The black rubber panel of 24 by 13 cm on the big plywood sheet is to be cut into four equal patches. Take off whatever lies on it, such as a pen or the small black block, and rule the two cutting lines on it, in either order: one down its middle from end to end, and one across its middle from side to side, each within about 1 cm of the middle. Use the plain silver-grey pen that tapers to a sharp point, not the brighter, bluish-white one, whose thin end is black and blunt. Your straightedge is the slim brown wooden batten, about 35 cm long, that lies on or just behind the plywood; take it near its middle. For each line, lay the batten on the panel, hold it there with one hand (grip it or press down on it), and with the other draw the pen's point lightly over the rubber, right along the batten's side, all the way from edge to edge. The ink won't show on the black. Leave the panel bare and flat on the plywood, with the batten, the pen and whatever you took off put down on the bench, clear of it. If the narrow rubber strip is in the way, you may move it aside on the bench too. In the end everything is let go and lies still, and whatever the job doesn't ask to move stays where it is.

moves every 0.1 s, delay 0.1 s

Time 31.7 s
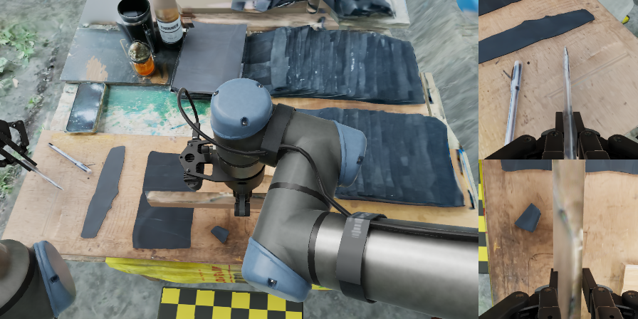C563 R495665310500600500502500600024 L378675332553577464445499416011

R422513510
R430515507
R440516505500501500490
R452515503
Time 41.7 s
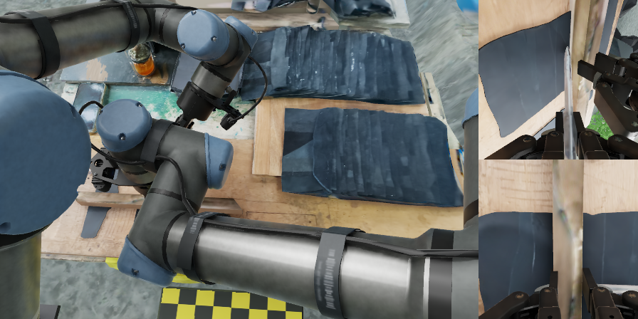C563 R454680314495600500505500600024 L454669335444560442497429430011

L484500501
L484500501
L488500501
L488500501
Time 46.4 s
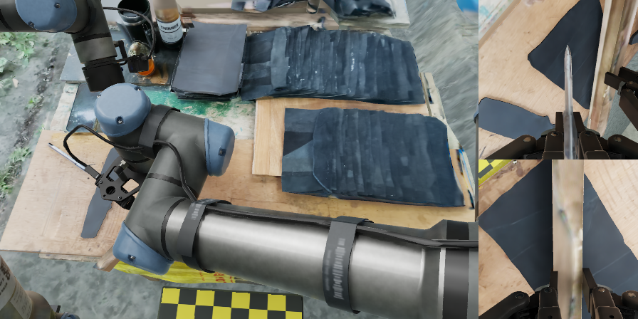C563 R457676315498600498419500558024 L435665342522571433561436452011

R502502502499478500490 L504500503496480498490
R503502502499478500490 L504500503496480498490
R503502501499478500490 L503500503495480498490
R503503501500478500490 L503500503495480497490
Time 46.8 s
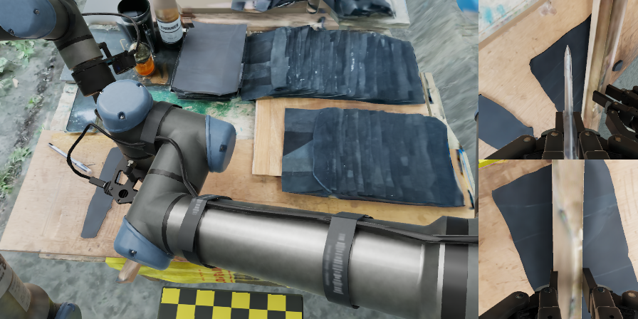C563 R458676316498600496406500534024 L436665343540567437569433472011

R502505501500480500490 L503502503494482497490
R502507501500483499490 L503504502495485498490
R502507501500488499490 L502504502496490499490
R501507501500493499490 L501504501498494499490
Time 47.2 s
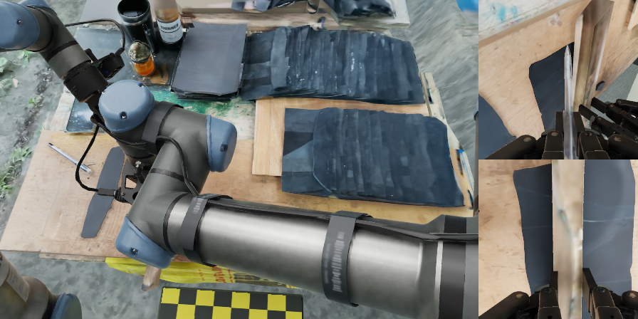C563 R458677316499600496400500510024 L437666344555561443571430492011

R501506501500497500490 L501504501499496499490
R501506501 L501504498
R501504500 L501503497
R500503500 L501502496
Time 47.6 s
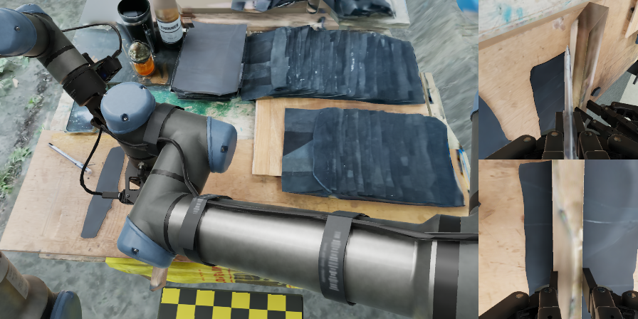C563 R459678317499600496400500506024 L438667344558560445570429496011

R500503500 L501502496
R500503500 L501502496
L501501497
L501501498
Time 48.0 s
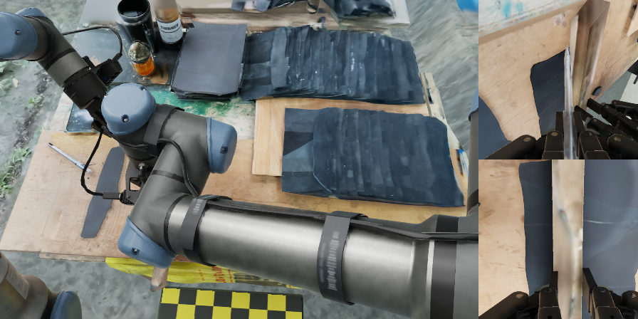C563 R459679317500600496400500505024 L438668343558560445570429497011

L501501498
L501501497
R500501500 L501501497
L501501497
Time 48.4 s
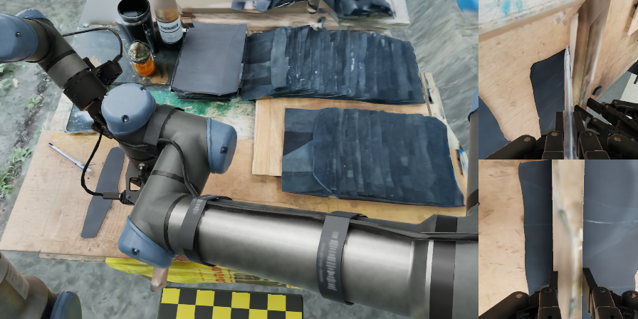C563 R459679317500600496400500505024 L438668342558560445570429497011

R500501500 L501501497
L501501497
R500501500 L501501497
L501501498
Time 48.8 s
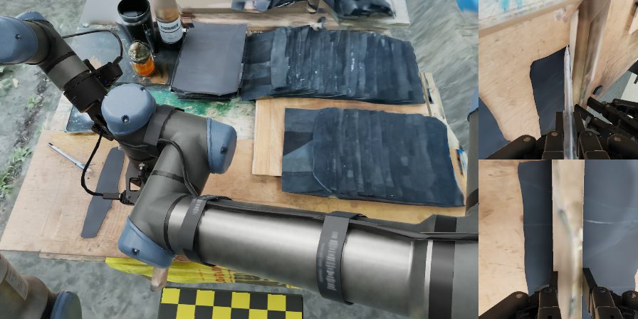C563 R458679317500600496400500505024 L438668341558560445570429497011

L501501498
hold
hold
hold
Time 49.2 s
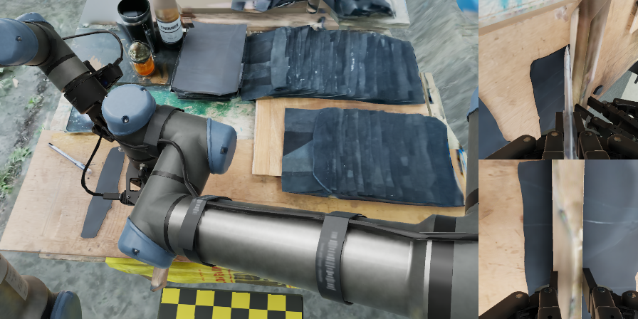C563 R459679317500600496400500505024 L438669340558560445570429497011

hold
R500501500499500500490 L501499500
R500502500498500500490 L501499500
hold
L500500499
L501501498
L501501498
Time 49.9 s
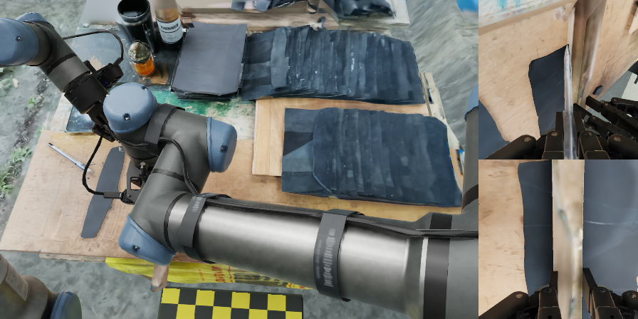C563 R459680317500600494400500505024 L439668340558560445570429497011

L501502498
L500502498
L500502498
hold
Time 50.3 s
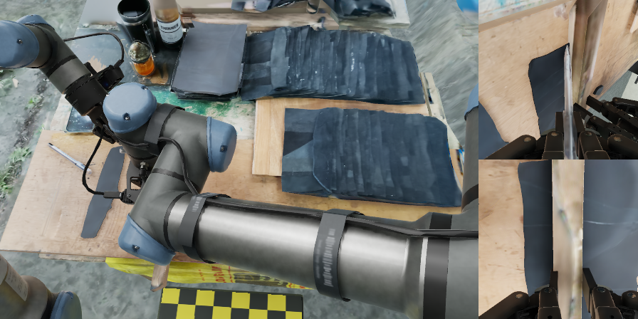C563 R459680317500600494400500505024 L439669339558560445570429497011

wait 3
L501500498
L501500496
L500500490
L500500486
L499500483
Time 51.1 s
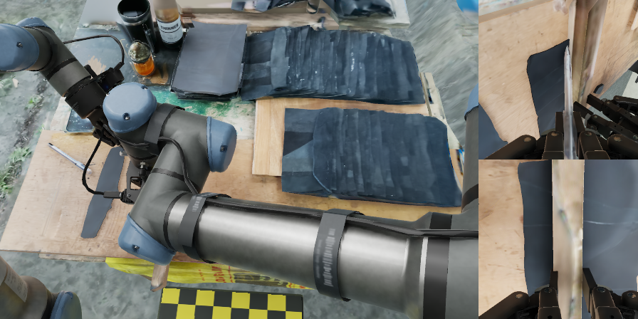C563 R459680317500600494400500505024 L439669337558560445570429497011

L499500484
L498500484
L498500487
L498500486
